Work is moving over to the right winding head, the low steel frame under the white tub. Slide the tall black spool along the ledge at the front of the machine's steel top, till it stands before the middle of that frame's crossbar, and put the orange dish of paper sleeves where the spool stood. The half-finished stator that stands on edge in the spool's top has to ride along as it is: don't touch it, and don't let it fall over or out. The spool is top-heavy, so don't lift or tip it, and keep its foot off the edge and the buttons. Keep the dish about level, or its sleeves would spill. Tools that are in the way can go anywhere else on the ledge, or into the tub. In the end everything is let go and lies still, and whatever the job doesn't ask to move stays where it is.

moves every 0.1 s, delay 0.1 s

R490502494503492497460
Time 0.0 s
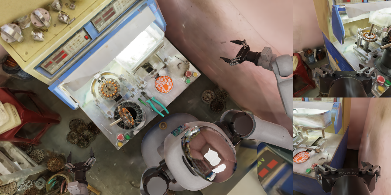C583 R600793349433557548557498582102e674758228 L417795225484559579598502518101e498755109

R480505488506484495460
R471507483507477493460
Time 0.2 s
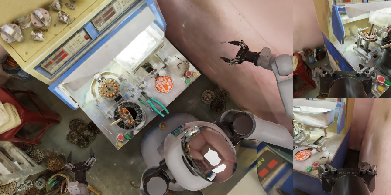C583 R596794347430558543547492588071e675756230 L417795225484559579598502518101e498755109

R467509480508474492467e508483528
R467509480509473492479e507485532
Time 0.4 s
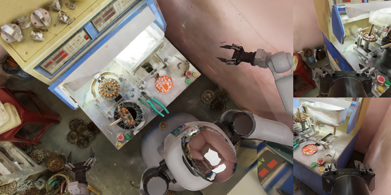C583 R591795345427559535533485593054e676754234 L417795225484559579598502518101e498755109

R468510479508473491490
R466509479508473491500
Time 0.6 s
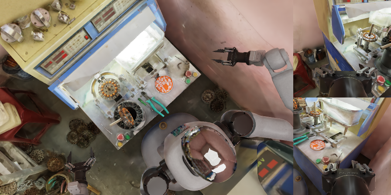C583 R584797341425562524513478597040e678751241 L417795225484559579598502518101e498755109

R465508479509473492500
R465507478510472492500
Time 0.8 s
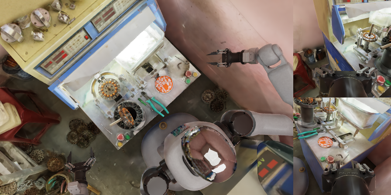C583 R578799337426566514492471595039e678750250 L417795225484559579598502518101e498755109

R466508478509472491500
R465507478509472491500
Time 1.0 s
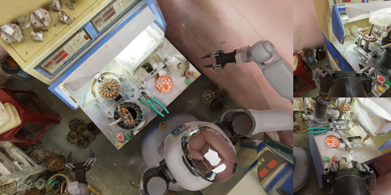C583 R569801332430571501466465587039e678748262 L417795225484559579598502518101e498755109

R464507478510472492500
R464508477510472492500
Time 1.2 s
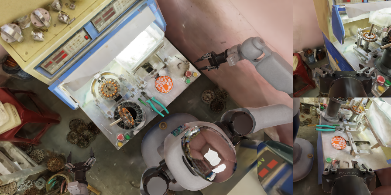C583 R563802329434575495451463579039e677747270 L417795225484559579598502518101e498755109

R465508477509472492500
R465507477509472492500
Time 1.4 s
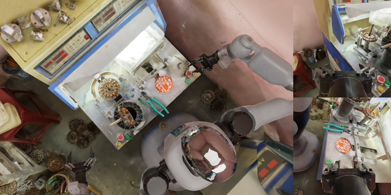C583 R555804325440579487434461565039e673745282 L417795225484559579598502518101e498755109

R465508477510472492500
R464508477510472492500
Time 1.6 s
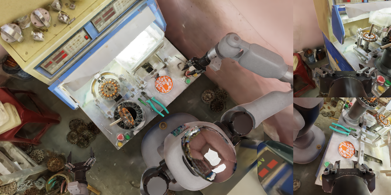C583 R548805321449584482421462547039e667743295 L417795225484559579598502518101e498755109

R464507477510472492500
R464507478510472493500
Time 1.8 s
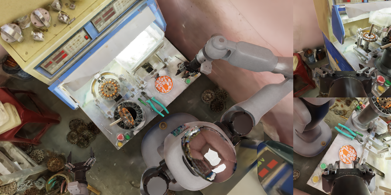C583 R538808315461589478409466522039e655739311 L417795225484559579598502518101e498755109

R463507479510473493500
R463507479510473493500
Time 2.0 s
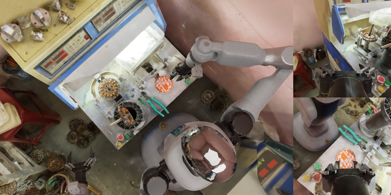C583 R532809312468592477405469506039e646737320 L417795225484559579598502518101e498755109

R462508479510472493500
R463508480510472492500
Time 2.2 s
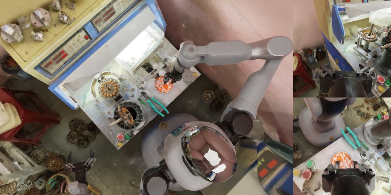C583 R524810307478595479405474484039e630735329 L417795225484559579598502518101e498755109

R463509480510473492500e413468520
R462509480510473493500e413462508
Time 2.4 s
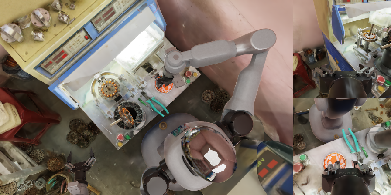C583 R514813301489598483411483458039e608728336 L417795225484559579598502518101e498755109

R463508483511473492500
R467507485509477493500
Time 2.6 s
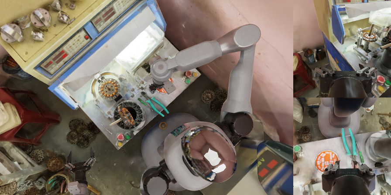C583 R506814297498599489421492439039e591723337 L417795225484559579598502518101e498755109

R471506487508481495500e436473484
R484504494504490497500e465477487
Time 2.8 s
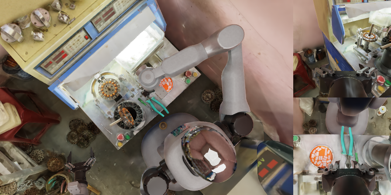C583 R501815294502600493428497430039e580720336 L417795225484559579598502518101e498755109

R496500501502498499500
R500500504
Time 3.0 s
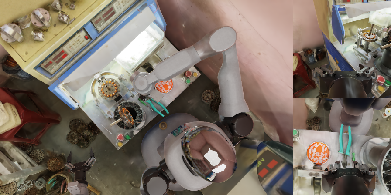C583 R499816293504600496432500427039e574716333 L417795225484559579598502518101e498755109

hold
hold
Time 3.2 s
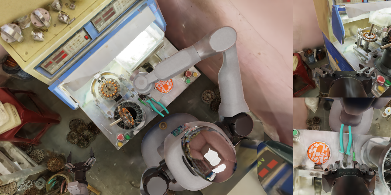C583 R499816293504600496432500427039e574716334 L417795225484559579598502518101e498755109

hold
R500515500
R499529499
R502539496499499498500e485508499
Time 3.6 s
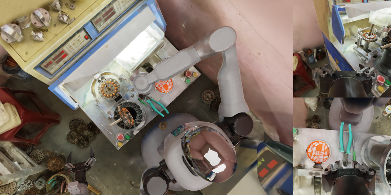C583 R498819294503600497432500427039e573717334 L417795225484559579598502518101e498755109

R501541497e483509498
R501532501
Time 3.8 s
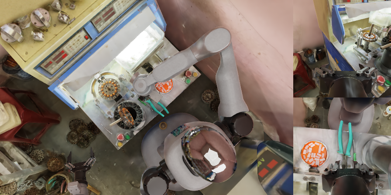C583 R498827293504600496433500426039e570719334 L417795225484559579598502518101e498755109

R502522499
R500510499
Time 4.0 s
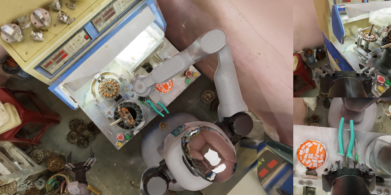C583 R498834293505600496433500426039e568722334 L417795225484559579598502518101e498755109

R500504499
R499501500500500500461
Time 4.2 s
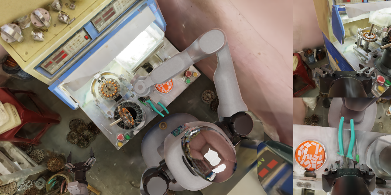C583 R498835293505600496433500426039e568722334 L417795225484559579598502518101e498755109

R500501499500500500461
R500501499500500500474
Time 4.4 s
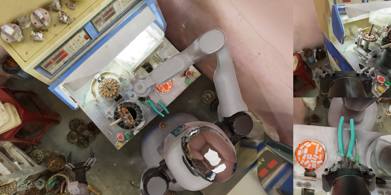C583 R498835293505600496433500426024e568722334 L417795225484559579598502518101e498755109

R500501499500500500478
R500501499500500500478
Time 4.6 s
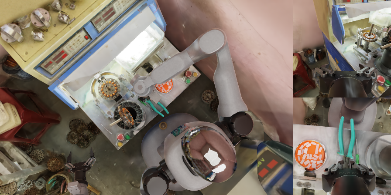C583 R498835293505600496433500426023e568722334 L417795225484559579598502518101e498755109

R500501499500500500478
R500487499
R500473499
R497464500
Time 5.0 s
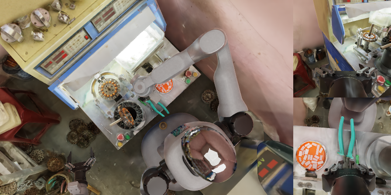C583 R499831293506600496432501427023e569720333 L417795225484559579598502518101e498755109

R498464501
R499478500e504480495
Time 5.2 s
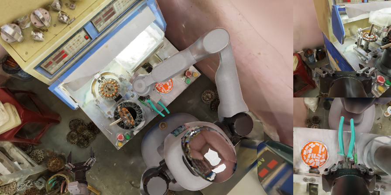C583 R499824293506600496432501427023e570716333 L417795225484559579598502518101e498755109

R498492500e500488496
hold
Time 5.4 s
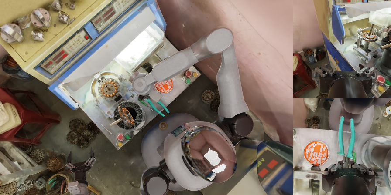C583 R498822293505600496432500427023e571714332 L417795225484559579598502518101e498755109

hold
hold
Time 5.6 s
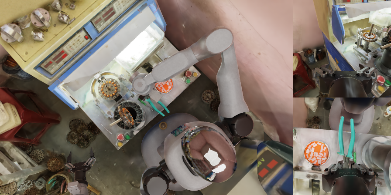C583 R498822293505600496432500426023e571713332 L417795225484559579598502518101e498755109

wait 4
R504485503499509500490
R507471506498518500490
R508458513498525500490
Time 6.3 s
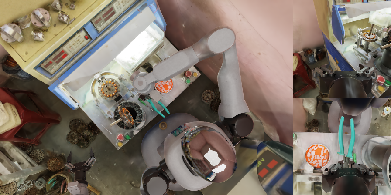C583 R500816294505600493423499436023e575710332 L417795225484559579598502518101e498755109

R510453513497529500490e534466490
R509451515498530501490e537463486
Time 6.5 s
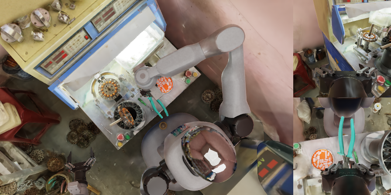C583 R503809295505599490414499449023e580706331 L417795225484559579598502518101e498755109

R511451518499531500490
R512452516497531500490
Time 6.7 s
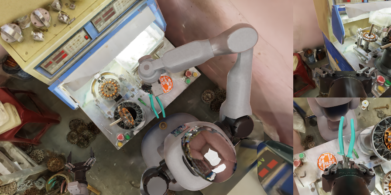C583 R505799298502599487405498470023e587699328 L417795225484559579598502518101e498755109

R510451515497530500490
R509451517497530500490e534473479
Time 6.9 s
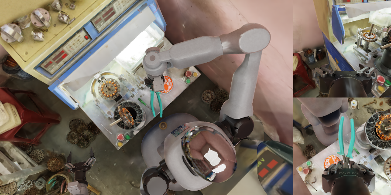C583 R509787301499599484400499497023e597694325 L417795225484559579598502518101e498755109

R509451517498531501490e533471475
R507455530499532501490
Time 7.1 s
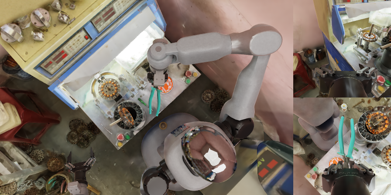C583 R511780302496598482401499514023e602691322 L417795225484559579598502518101e498755109

R504458536498531501490
R497470551499528502490e513488486
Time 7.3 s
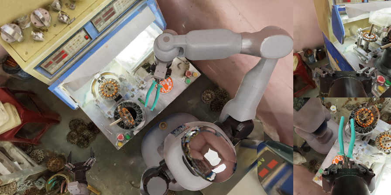C583 R513771308492598482407499536023e607687318 L417795225484559579598502518101e498755109

R492479560501525503490e503487488
R489490567502521502490
